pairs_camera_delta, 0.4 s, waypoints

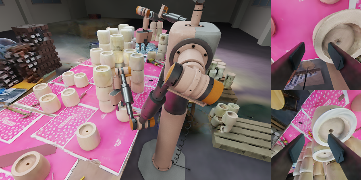R 63 -364 1144, -9 71 70, -87 29 -40, 48. L -115 127 951, 0 81 58, 56 -48 68, 48. Camera 806, 0 -81 -58

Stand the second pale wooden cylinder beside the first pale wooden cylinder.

R: position x=-1 y=+0 z=+0 rotation rx=-0.2 ry=+0.1 rz=+0.1 grip=+1 | L: position x=+0 y=+15 z=+14 rotation rx=-0.5 ry=+0.2 rz=+0.4 grip=-41
